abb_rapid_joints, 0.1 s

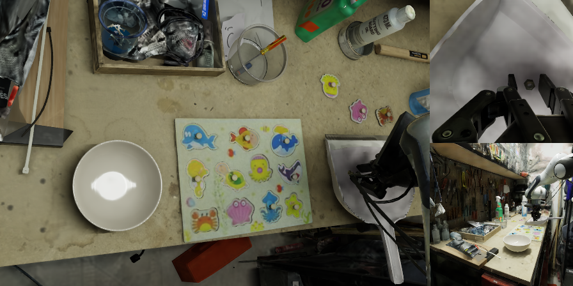R joints -30 49 -27 -77 25 121 72, 480 -558 15, 0 1 -100, 71 -70 -1, 33. Camera 444 203 715, 13 -48 -87, -6 -88 48
MoveAbsJ [-29.9,49.2,-27.3,-76.8,24.9,120.8,72.1], vmax, fine, tool0;
g_MoveTo 32.6;

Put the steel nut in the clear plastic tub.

MoveAbsJ [-29.9,49.6,-27.5,-76.1,24.7,121.1,72.5], vmax, fine, tool0;
g_MoveTo 31.9;
